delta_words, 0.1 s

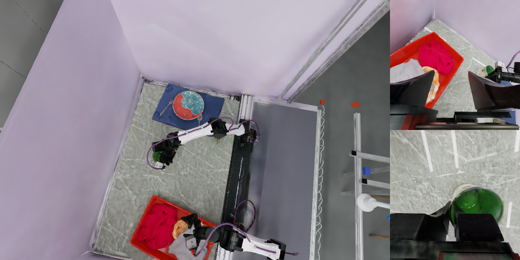R -164 1368 203, -19 82 -54, -94 0 33, 8. L -54 1175 -154, -95 31 -1, -14 -40 91, 87. Camera 1460, 0 96 28, 100 0 0

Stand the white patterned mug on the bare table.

R down 1 away 4 cw 1 close 8 L right 0
